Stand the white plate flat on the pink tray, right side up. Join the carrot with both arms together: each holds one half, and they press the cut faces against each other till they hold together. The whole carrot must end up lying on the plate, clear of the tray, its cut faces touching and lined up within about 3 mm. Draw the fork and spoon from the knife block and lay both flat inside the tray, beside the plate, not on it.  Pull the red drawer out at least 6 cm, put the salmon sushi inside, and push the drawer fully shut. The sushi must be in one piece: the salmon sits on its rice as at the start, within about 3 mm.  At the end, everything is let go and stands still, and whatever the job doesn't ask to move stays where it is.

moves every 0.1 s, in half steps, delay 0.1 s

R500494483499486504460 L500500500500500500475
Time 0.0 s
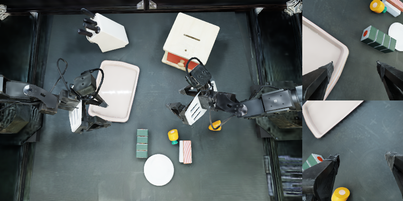C578 R517652284433568529564533570063 L467652270573568489527457414063

R500488464500472506460 L500500500500500500475
R500476434499450508468 L526494518509492499485
R501468413499434508487 L549488534515484499500
R503474401503424499500 L594480563528470499500
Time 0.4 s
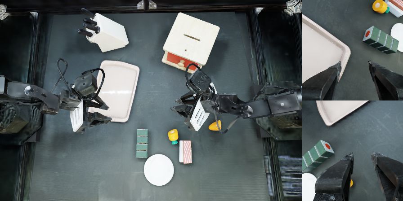C578 R517650273426567509543535583019 L469652272572569495531461413039

R507482403510422491500 L625474585538458501500
R502486416510434491500 L641478594541450504500
R497484437514452490500 L594480563527466501500
R494486432522448485500 L594486563525464502500
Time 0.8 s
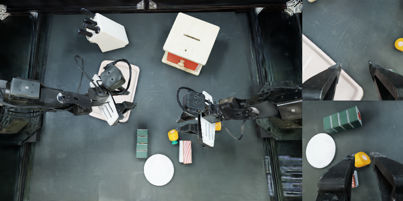C578 R519650259432572484510530595019 L489651285567569527553481417039

R497500414542432477500 L613492576528452504500
R500512398557416471500 L635498592534440506500
R499522396573414475500 L636506595530434504500
R498526399581422482500 L635512592527432501500
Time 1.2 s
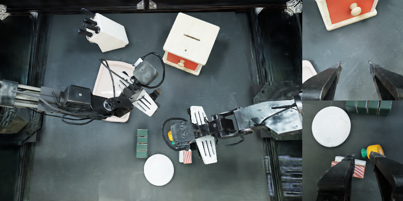C578 R520653246451585480478510597019 L506654297553565554574495433039

R494530404587430493500 L605506574518446496500
R491532406590434502500 L575500556511458493500
R488534409590440515500 L544482537507478492500
R487536412587444524500 L523474525505488493500
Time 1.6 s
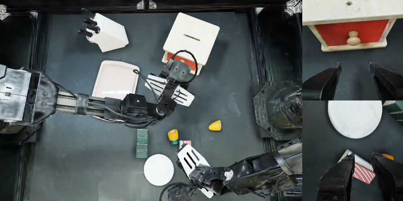C578 R521662229460590514437461567019 L523661308533559574591503458039

R489524430567458528500 L512468519503496492500
R489512447544470524500 L509466516500498494500
R487496470520486516500 L507468515502498494500
R487488483505496510500 L508466513502498494500
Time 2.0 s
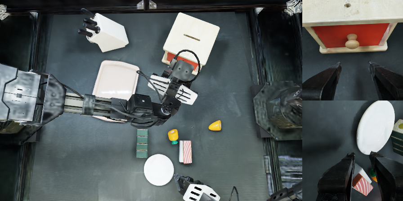C578 R521668221445577533431437535019 L524661308532559574591503459039

R489486488497500508500 L506468513502498494500
R491486488496502505500 L506476508
R494486487496502505500 L505478504
R494486487496502505500 L504482501
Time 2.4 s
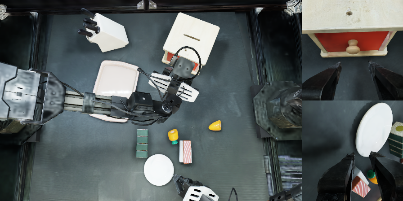C578 R520668221444576533432435534019 L524659310532558575592502460039

R495488490 L503486499
R496490492 L500492500
R499494496
R499494497
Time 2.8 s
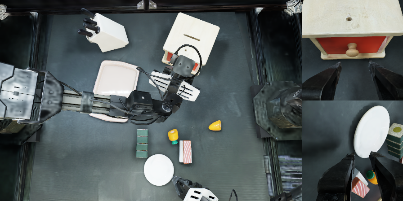C578 R520667220444576533433435535019 L525657310533558575592501460039

R499496497
R499496497
R498496499
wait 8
R497510501 L499510508500498500500
R496518499 L500516517500496500500
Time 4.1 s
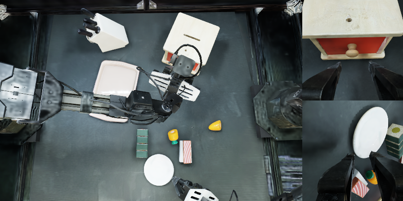C578 R519667219443576532433434535019 L525657310533557575592501460039

R491534501 L504522525
R490550505 L506530530
R485546512 L511534529
R483536519 L513534528
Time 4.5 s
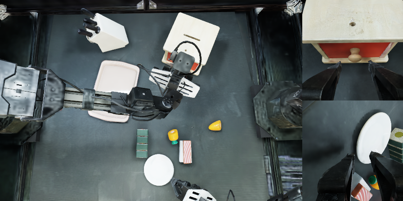C578 R518671218442575531433434535019 L525658314532557576592501461039

R483524519 L512528521
R487520519 L509524516
R493516514 L507520509
R498516512 L507518505
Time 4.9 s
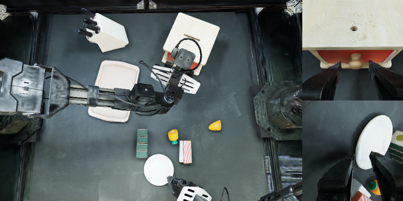C578 R516672219442575531434434536019 L526660317532557576592500461039

R499516510 L505516504
R500516511 L505514504
R499512510 L505514504
R500508506 L505516504
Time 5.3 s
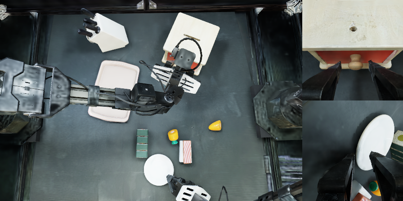C578 R515673220443575532433434536019 L526661317532557575592500461039

R501504503 L504512501
R501504503 L501506503
R501502503
hold
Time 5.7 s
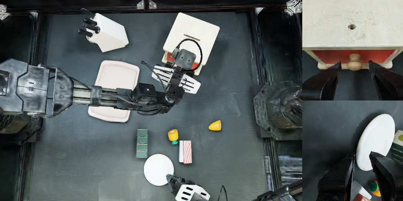C578 R515673221443575532433434535018 L526662317531558575592501461039

hold
hold
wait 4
L501500498500498500471
L501500498500498500471
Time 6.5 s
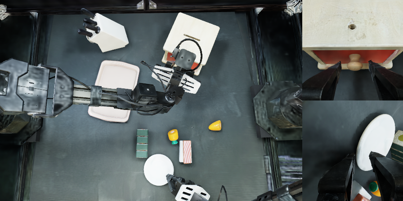C578 R515673221443575532433434535018 L526662317531558576592501461028

L501498498500500500482
L500500500500500500487
L500500500500500500487
L500500500500500500487
L493500485
L487500470
L478498443
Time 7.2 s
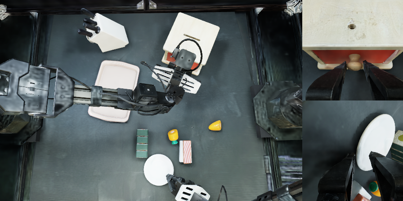C578 R515673221443575532433434535018 L526662316531557576592501462024

L468498423
L463500413
L462500410
L464498411
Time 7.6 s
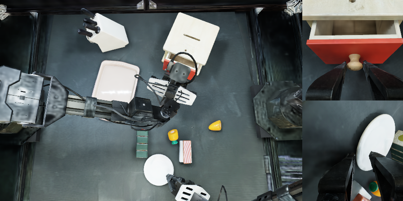C578 R515673221443575532433434535018 L521662304531557576593500462024

L464498411
L469500427
L476498443
L485498465
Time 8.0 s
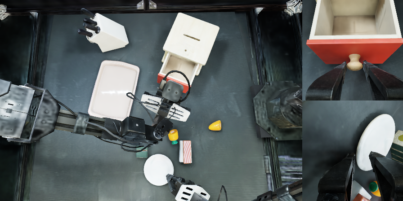C578 R515673221443575532433434535018 L517662293531557576593500463024

L490498480
L492498487
L493498485
L495498490
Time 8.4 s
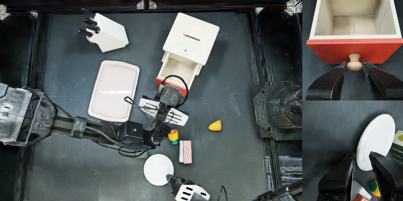C578 R515673221443575532433434535018 L516662291531557576593500462024

L498498493
hold
hold
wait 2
R499502502500500500482 L500500500500500500514
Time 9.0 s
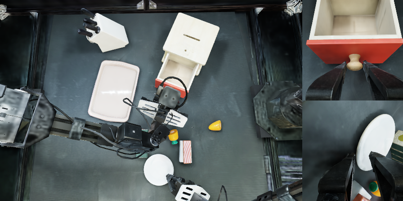C578 R515673221443575532433434535018 L515662291531557576593500462024

R499502502500500500482 L500500500500500500513
R500498500500500500493 L500500500500500500511
R500496500498500499495
R500498500498500499495 L501498504
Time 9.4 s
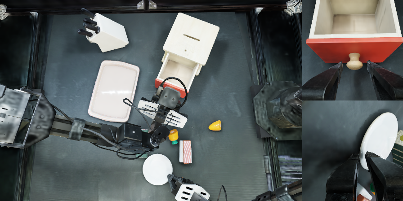C578 R515674221443576532433435535007 L515662290531558576592500462036

R500496500500500500495
R498496499
L494486487
L487474472
R500478500 L438456459495534513500
R500458500 L391446455490566528500
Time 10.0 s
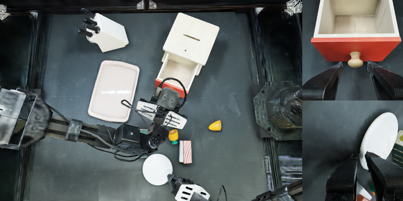C578 R515674221443576533433435535007 L513660288532558575592502460036

R492432512499506502495 L358442471485588524500
R480414520499510504495 L341452488481596519500
R451424559500524506495 L341468511485590505500
R431442594501536504495 L346476532487580493500
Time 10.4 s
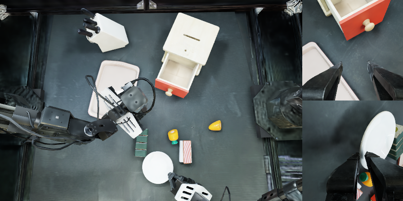C578 R513664226446576537434435538006 L486647283560569540551506414036

R421458616503542503495 L357490545495564485500
R417464621503544503496 L367498552499550478500
R420476618504544501496 L379510565507530475500
R421486616504544501496 L386518576513518475500
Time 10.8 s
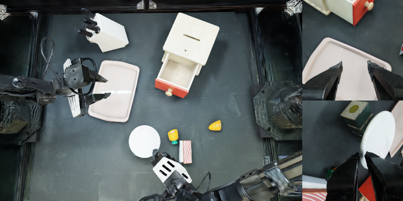C578 R500658247458575551446434553006 L462643292578560517518504402036

R421492616504542501496 L400522596509498475500
R422496617502542501496 L409530606504488478500
R421500616499540502496 L421540621496484475500
R420504618499540502496 L430548632487482470500
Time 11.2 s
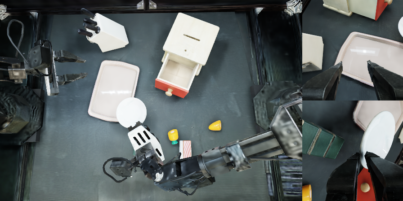C578 R486658268473575560461434565006 L446645311586545523520510403036

R420510618499538504496 L443554648486484457500
R420512618498538506496 L455550662492488446500
R432522597497530508496 L469542635498492451500
R445530578499524508496 L477536602505494462500
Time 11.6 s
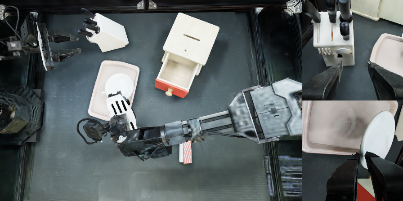C578 R474662289487576564478435573006 L437653336593523527528500404036

R464540540499512508496 L489526554504496478500
R479546512501504504496 L495516526498498489500
R487534495 L495512513496496494500
R488522492 L495512509495496496500
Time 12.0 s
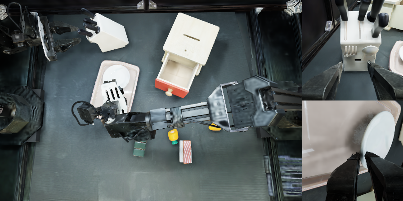C578 R471671296490576564482436574006 L437654341595514527527501404036

R490506492502500507496 L493512508497496497500
R490496492502500507496 L493510508496496499500
R492494493 L495508507
R493494495 L499504504
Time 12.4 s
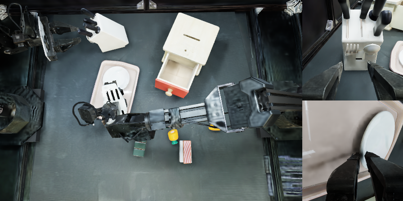C578 R470672295489576564483435575006 L436655342595513528528499404036

R494494494
R494494494
R494494494
R494494494
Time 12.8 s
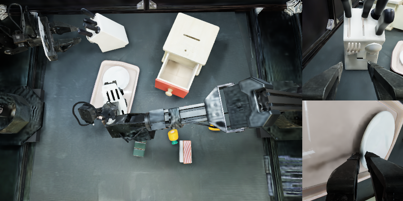C578 R470672296489576564484435574006 L436656342595513528529499404036

R496496492
R498498495
R499496497
hold
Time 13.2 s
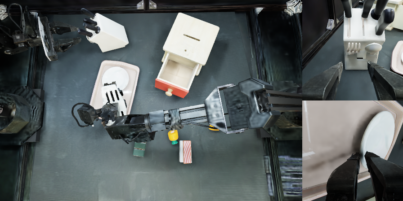C578 R469672295488576564484435574006 L436656342595513528529499404036

hold
hold
R501480492500500500540 L504504501
R503462486500500500540 L508504503
R522438461494488492531 L517506506
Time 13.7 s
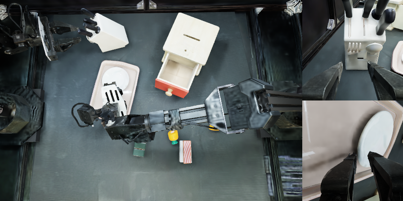C578 R470671294489575565484434574034 L436656343595513529530499404036

R538416439489478483511 L523506506
R572422415478458471500 L530506506
R601444402470444460500 L530504506
R617462397466434458500 L530502504
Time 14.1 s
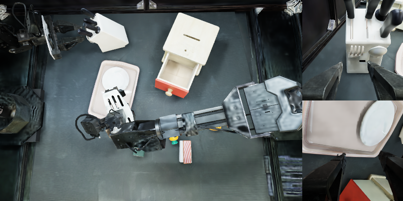C578 R480660282489584554457447573045 L440657345595514529529499404036

R623472397465434460500 L530502504
R625484398466432465500 L525502502
R625492398465432468500 L518502502
R625502398463432472500 L510500501
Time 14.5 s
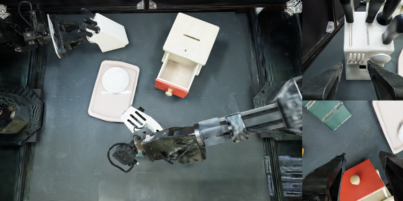C578 R500656264491594532420474554045 L444657345595514529529500404036

R628510397464432475500 L506500500
R625520398466432475500 L504500499
R625524400468434478500 L505500498
R599524425474450482500 L505500498
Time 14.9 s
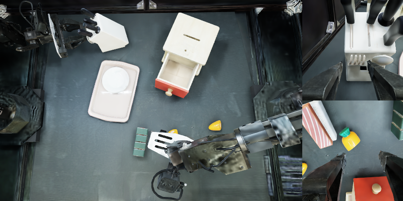C578 R518657249495599512403492523045 L444657346595514529529499404036

R574520448481466487500 L503502497
R543516475490484492500
R527512490496494494500
R516510497
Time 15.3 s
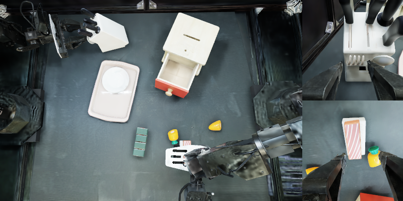C578 R528659241499600502400499505045 L445657345595514529529499404036

R516510497
R514508496
R513508498
R511506500
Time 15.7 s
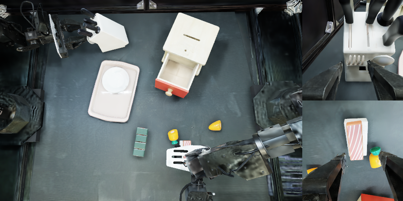C578 R529660241500600501400500505045 L445657345595514529529499404036

R506504500
R504502499
hold
hold
